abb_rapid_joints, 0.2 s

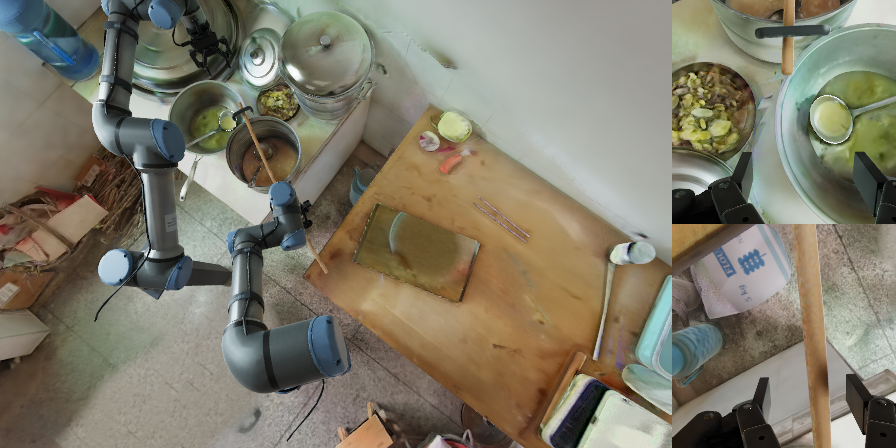R joints -45 -104 -117 -51 89 166, 442 -62 58, -2 -4 -100, -85 53 0, 55. L joints -65 -151 -21 -119 77 150, 768 463 148, -24 -35 -91, -84 55 1, 70. Camera 312 -311 1295, 15 9 -99, 51 -86 0
T_ROB_R: MoveAbsJ [-45.2,-104.3,-117.0,-51.4,89.3,165.6], vmax, fine, tool0;
T_ROB_R: g_MoveTo 55.5;
T_ROB_L: MoveAbsJ [-64.6,-151.5,-21.2,-119.2,77.5,149.8], vmax, fine, tool0;
T_ROB_L: g_MoveTo 70.2;

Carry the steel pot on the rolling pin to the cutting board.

T_ROB_R: MoveAbsJ [-47.7,-97.5,-126.7,-47.3,89.5,162.7], vmax, fine, tool0;
T_ROB_R: g_MoveTo 46.8;
T_ROB_L: g_MoveTo 70.4;
